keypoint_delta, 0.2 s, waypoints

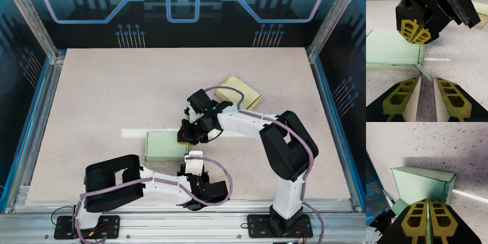R -4 898 446, -57 82 -2, 82 57 3, 0. L 33 916 358, -2 58 82, 100 0 3, 24. Camera 951, 0 86 50, 100 0 0

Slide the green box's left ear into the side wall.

R499503500501501498501501498 L493500499493501500502500500
